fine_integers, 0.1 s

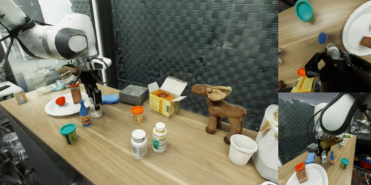R 573 174 49, 0 0 -100, 21 98 1, 47. Camera 317 -328 373, 65 62 -45, 68 -73 -2
57303,17413,4944,3252,31204,85,4665

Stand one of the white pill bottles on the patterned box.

58169,17239,8218,3258,31286,29,648
